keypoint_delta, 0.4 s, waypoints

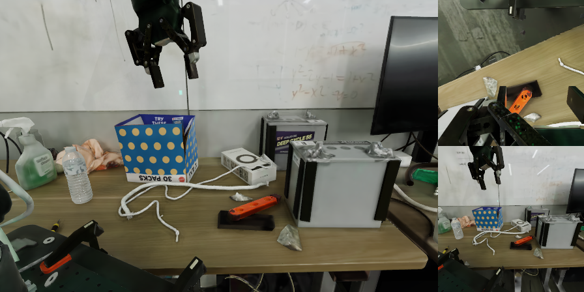R -76 26 405, 20 97 -12, -89 23 40, 71. Camera 425, 0 34 94, 100 1 0

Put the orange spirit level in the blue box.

R557648547495510523517488579
